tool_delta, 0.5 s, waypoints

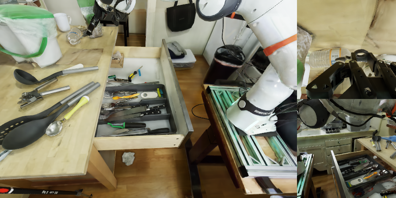R -322 325 784, -62 78 -2, 4 1 -100, 29. Camera 419, 4 75 66, 100 -5 0

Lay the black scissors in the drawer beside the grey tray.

R506504494499501500471
